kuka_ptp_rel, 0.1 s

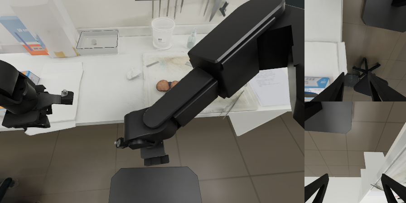R joints -75 -1 123 -114 -74 -28 87, 324 -7 94, 3 -37 -93, 100 8 0, 87. L joints 38 -72 -53 120 67 -34 -89, 379 324 179, -1 9 -100, -98 -21 -1, 40. Torso joints 45. Base. Camera 219 27 543, 51 -2 -86, -2 -100 1

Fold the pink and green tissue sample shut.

R: GRIP(88.3)
L: GRIP(40.2)
SET_base({forward 5.1, left 0.1, turn_left -0.02})
